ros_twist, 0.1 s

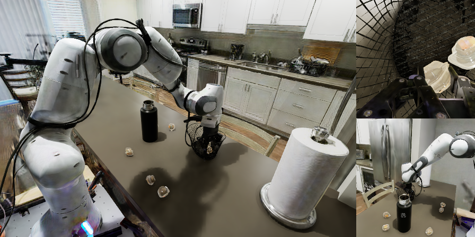R 599 -118 18, -7 -10 -99, 93 -36 -3, 36. Camera -15 -498 594, 62 62 -48, 72 -70 4

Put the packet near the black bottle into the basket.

twist: {linear: {x: 0.000, y: 0.000, z: 0.000}, angular: {x: 0.00, y: 0.00, z: 0.00}}
gripper: {position: 0.037}
